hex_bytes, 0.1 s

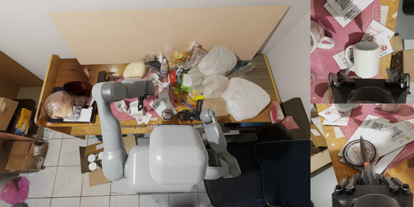R 166 1286 371, -60 77 23, 35 0 94, 37. L -150 1166 415, -25 96 -12, 5 -11 -99, 88. Camera 1320, -2 94 35, 100 2 0

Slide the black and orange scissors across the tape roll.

8027F081A8088127FDFFF800800800800800800002
